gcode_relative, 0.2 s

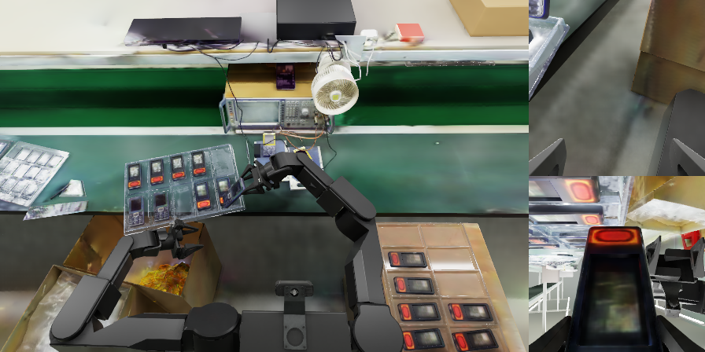R 488 163 898, -23 85 -48, -97 -26 0, 53. L 328 320 807, 31 -83 -46, -92 -39 8, 67. Camera -123 48 1860, 56 3 -83, 2 -100 -3

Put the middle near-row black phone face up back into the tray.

T1 G91 G1 X0.0 Y0.0 Z0.0 A0.0 B0.0 C0.0 S42.1
T2 G91 G1 X25.8 Y-13.1 Z11.9 A-4.0 B-2.2 C-1.2 S67.9
